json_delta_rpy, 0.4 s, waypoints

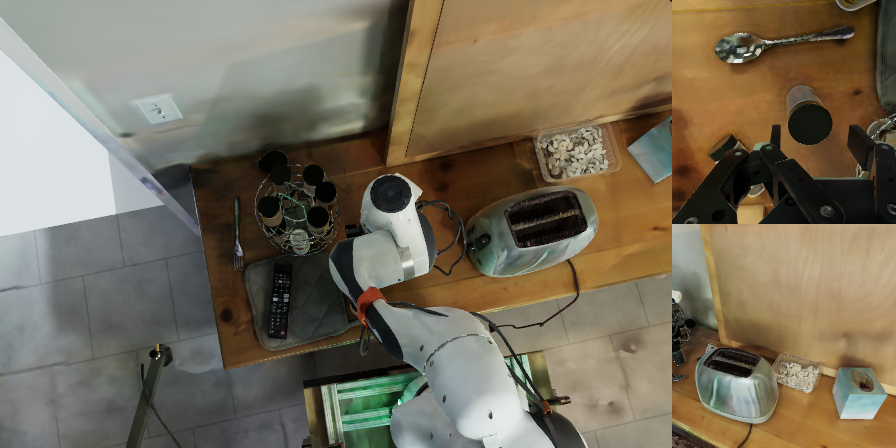R 385 88 120, 0 0 -100, -1 100 0, 61. Camera 121 218 1448, 22 -3 -97, -13 -99 0

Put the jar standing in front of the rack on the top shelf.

{"arm": {"position": {"x": 0.2, "y": 0.0, "z": -11.0}, "rotation": {"roll": 0.0, "pitch": 0.0, "yaw": 0.1}, "grip": 0.71}}
